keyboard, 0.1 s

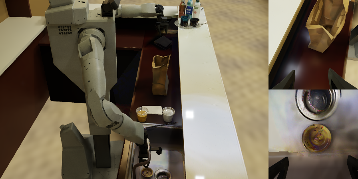R 78 1381 1226, 17 98 -3, -14 0 -99, 88. L 237 948 2194, 13 71 -69, -98 0 -18, 50. Base. Head -6 57. Camera 1495, 0 56 83, 100 0 0

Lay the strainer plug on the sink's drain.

R> d2 f6 s4 L> x1
